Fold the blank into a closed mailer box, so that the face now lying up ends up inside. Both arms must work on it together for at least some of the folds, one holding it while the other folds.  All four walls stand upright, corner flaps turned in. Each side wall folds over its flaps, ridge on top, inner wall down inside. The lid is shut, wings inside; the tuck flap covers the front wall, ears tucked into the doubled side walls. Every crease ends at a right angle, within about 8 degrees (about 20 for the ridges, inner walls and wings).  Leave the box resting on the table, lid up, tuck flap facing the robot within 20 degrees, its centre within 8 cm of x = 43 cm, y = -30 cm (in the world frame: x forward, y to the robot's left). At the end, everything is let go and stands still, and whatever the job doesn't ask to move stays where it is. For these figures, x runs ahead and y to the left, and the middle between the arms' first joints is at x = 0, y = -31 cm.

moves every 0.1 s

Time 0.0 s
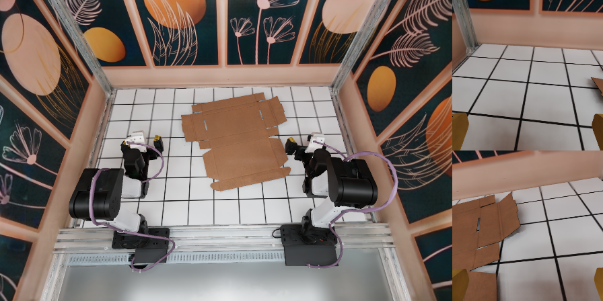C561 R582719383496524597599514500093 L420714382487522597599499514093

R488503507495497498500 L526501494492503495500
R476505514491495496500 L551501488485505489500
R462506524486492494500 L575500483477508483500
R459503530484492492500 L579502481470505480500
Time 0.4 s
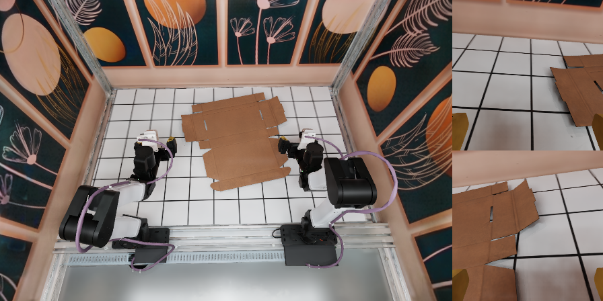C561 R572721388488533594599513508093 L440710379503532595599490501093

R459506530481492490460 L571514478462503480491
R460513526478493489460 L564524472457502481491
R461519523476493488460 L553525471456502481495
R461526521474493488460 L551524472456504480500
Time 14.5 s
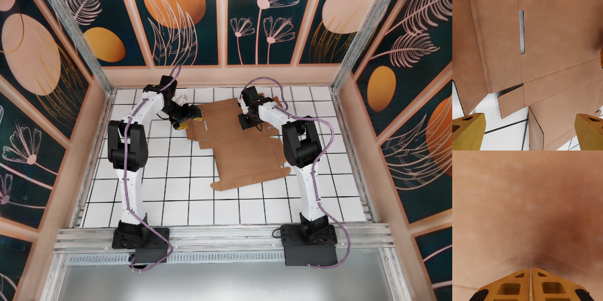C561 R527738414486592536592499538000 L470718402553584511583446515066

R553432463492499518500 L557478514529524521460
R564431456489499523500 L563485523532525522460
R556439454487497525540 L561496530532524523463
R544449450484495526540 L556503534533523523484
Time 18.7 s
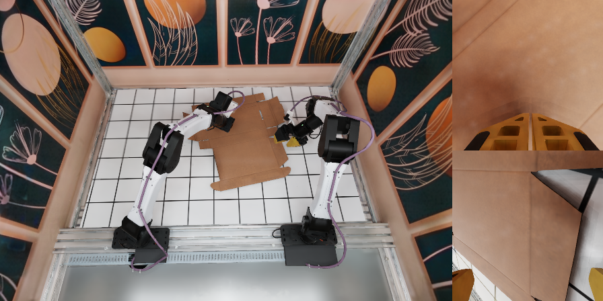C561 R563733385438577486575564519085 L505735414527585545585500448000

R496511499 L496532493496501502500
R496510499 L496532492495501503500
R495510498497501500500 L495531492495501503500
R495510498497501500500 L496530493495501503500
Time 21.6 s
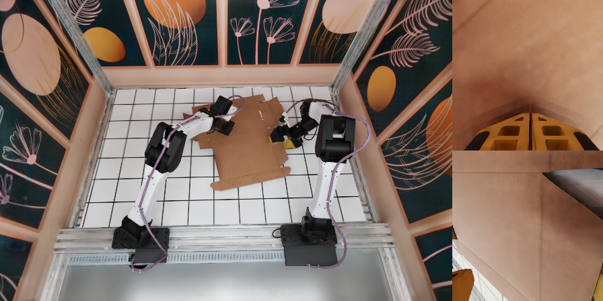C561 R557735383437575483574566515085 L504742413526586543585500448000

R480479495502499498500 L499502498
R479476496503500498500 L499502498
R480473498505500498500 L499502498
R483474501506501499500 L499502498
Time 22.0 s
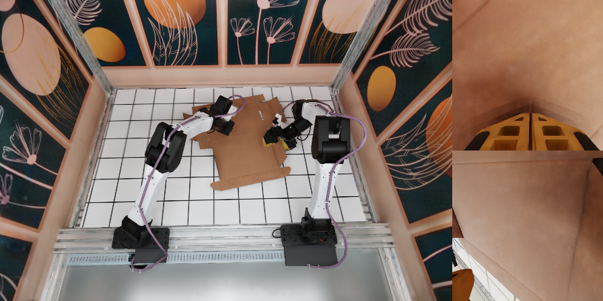C561 R551734380438576480575565514085 L504742413526587543585500448000

R485477502507502499500 L500502498
R490480504507502500500
R494481505507501500500
R503477508507501500500
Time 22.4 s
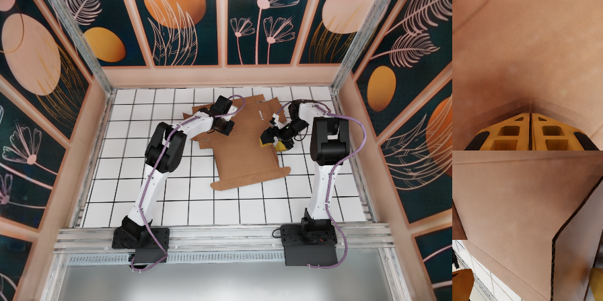C561 R548733379438576480575564513085 L504742413526587543585500448000

R510473509507500500500
R511475509509500493500 L499486499
R509477509510499486500 L499471499
R510482507511498476500 L500458499
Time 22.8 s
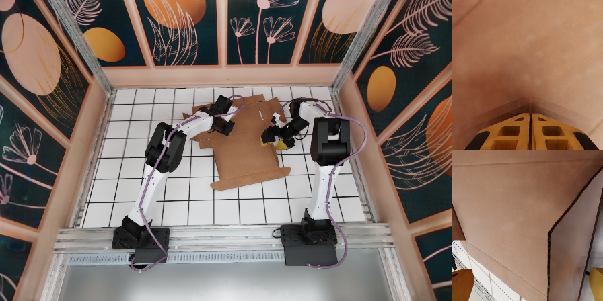C561 R549732380442579481578561514085 L503742411524589540585500448000

R510484508512498469500 L501445501
R510487510514498465475 L505439506505501497500
R513489513515499463475 L506438509507500496500
R518489516516501462486 L496435507508500495500
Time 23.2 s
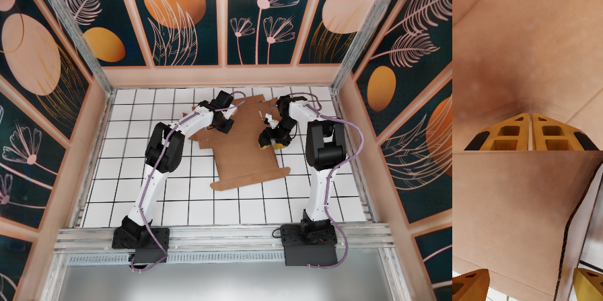C561 R548734378468593482591535521061 L502737410521592534585500447000

R520489517516501461500 L486429505508500495500
R520487518517501461500 L475418502509501494500
R520484520518501461500 L465404503511500493500
R519482521517501467500 L457399503512500493500
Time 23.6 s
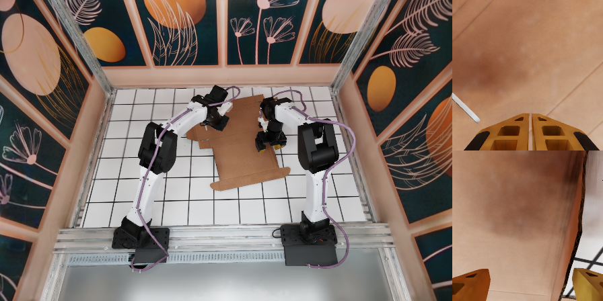C561 R549735378501599488597502526060 L495727407521592533585499448000

R519482520515502472500 L456403501512501494500
R518484517512503480500 L465420498511502495500
R517486514509503486500 L473434495509502496500
R514488510507502490500 L485448496509503497500
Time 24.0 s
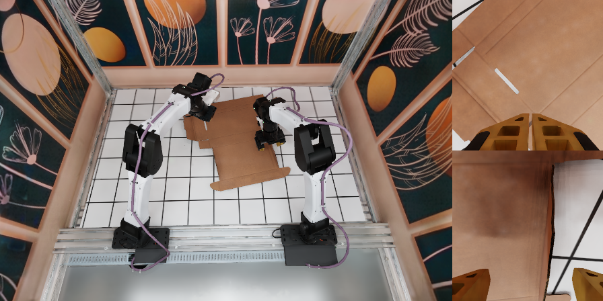C561 R551734381515599495596487524060 L484713407522591535586499449000

R511488509506501492500 L493456498509503497500
R510489509505500493500 L497457501510502496500
R509489509505500493500 L497457503510501496500
R508489508505500494500 L498456504511501495500
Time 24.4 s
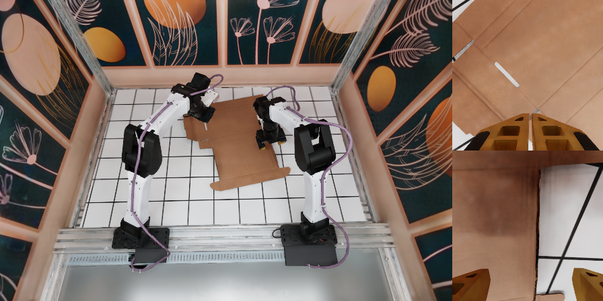C561 R553733382519598497596483523060 L483713406522592532585499448000

R506492505503500496500 L498455505511501495500
R504494502502500497500 L498457505511501495500
R501495501 L498462505510500496500
R500496501 L500473505508500497500
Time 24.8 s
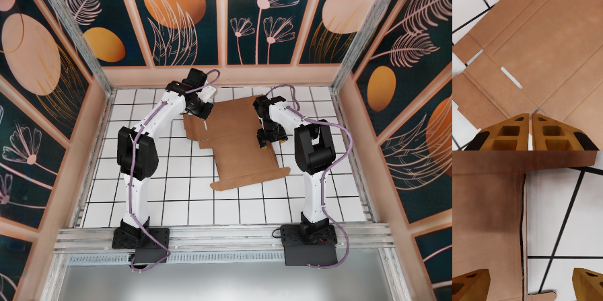C561 R554732383522597499595478523060 L482704406524589538585500447000

R499497501 L502486504505500498500
R499497501 L502496504
R499497501 L502501503
R499497500 L501501502
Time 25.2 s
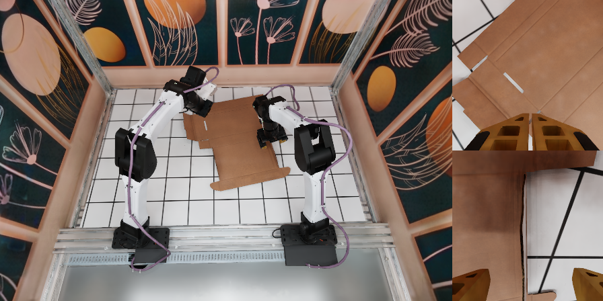C561 R554732383523597499595478523060 L483701407526588541585500447000

R499497500 L501502501
R499498500 L501502501
R499498500 L500503500
R499498500 L500503500
R499498500 L500503500
R499498500 L500503500
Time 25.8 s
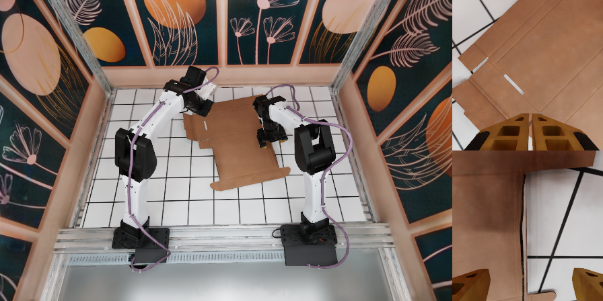C561 R554732383522597499595478523060 L483701407526587542585500447000

L500502500
L500502500
L500502500
L500502500
L500502500
R499507498503500502494 L500502500
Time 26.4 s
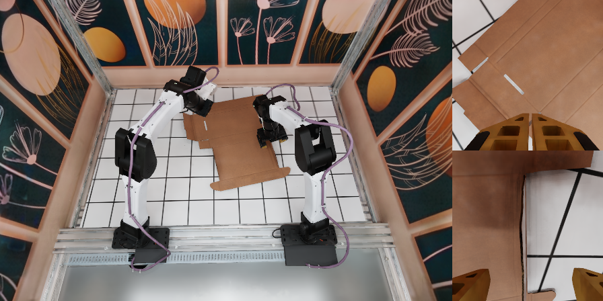C561 R554731383522598500595478523059 L483701407526587542585500447000

R499513496507500502494 L500502500
R500516497507500502500 L500502500
R499516504506500502500 L500502500
R498512510505500502475
